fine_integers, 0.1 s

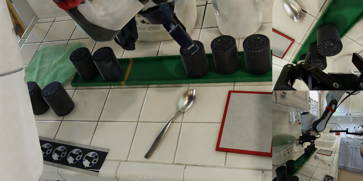R 667 39 112, 18 -29 -94, 86 52 0, 88. Camera 0 -202 708, 60 39 -70, 24 -92 -31
66675,3874,11181,13877,24629,-2462,8800

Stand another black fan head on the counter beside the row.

66797,3842,7194,13878,24607,-2479,8780
